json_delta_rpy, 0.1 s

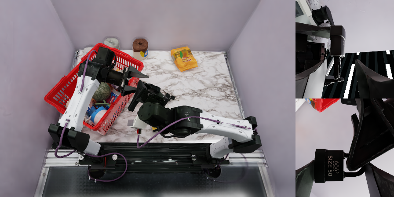R 196 47 403, 80 43 -41, -3 72 69, 88. L 215 62 412, -16 -95 -26, 94 -23 26, 53. Camera -151 56 973, 47 -2 -88, 0 -100 2

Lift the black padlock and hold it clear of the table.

{"right": {"position": {"x": 0.1, "y": 3.1, "z": 0.8}, "grip": 0.46}, "left": {"grip": 0.50}}
